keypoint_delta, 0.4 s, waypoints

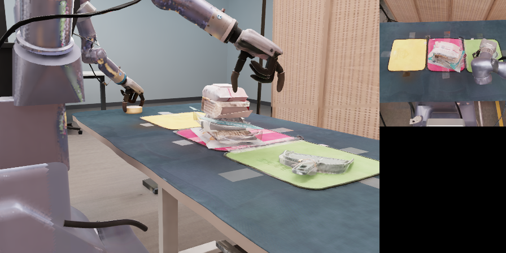R 166 79 840, -2 87 49, 100 -1 7, 97, tips -43 66 134, -52 153 134, -60 81 103, -62 71 73, -74 69 56. L -253 230 1489, 7 100 -5, 55 0 83, 77, tips 4 70 138, 16 137 151, 30 78 108, 41 74 87, 54 72 71. Camera 246, 0 20 98, 100 0 0

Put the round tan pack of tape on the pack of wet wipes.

R516514434501495516514494503t500500500i500500500m500500500 L500497500474501461525501539r500500500
